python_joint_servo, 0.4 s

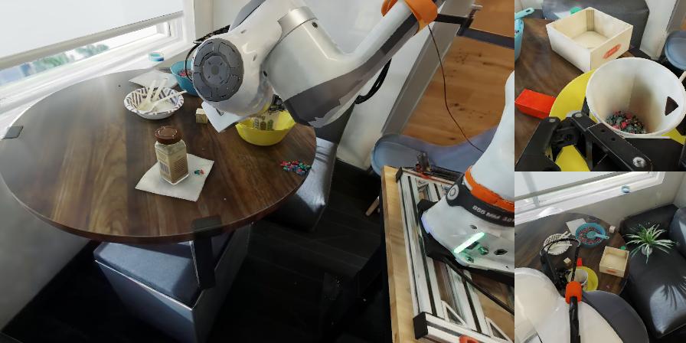R joints 10 16 9 -125 -61 102 -40, 514 -46 92, 5 -87 -50, -100 -7 2, 81. Camera 365 513 371, 19 -73 -66, -93 -34 11
arm.servo_j([0.176, 0.275, 0.152, -2.175, -1.072, 1.786, -0.694])
arm.gripper.move(0.081)

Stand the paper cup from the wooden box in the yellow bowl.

arm.servo_j([0.182, 0.246, 0.162, -2.210, -1.082, 1.802, -0.675])
arm.gripper.move(0.088)
